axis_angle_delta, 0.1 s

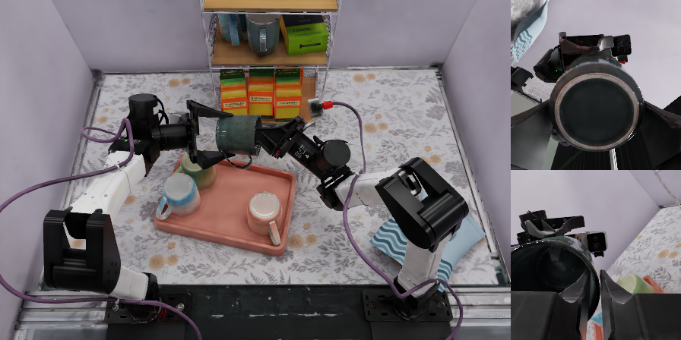R 347 44 243, 58 76 29, 66 -22 -72, 9. L 321 104 264, 30 -92 -27, 64 -1 76, 86. Camera -185 26 975, 50 2 -86, 0 -100 -3

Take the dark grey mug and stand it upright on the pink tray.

right position: 0.0 0.0 0.0; gripper: 0.0
left gripper: 4.9
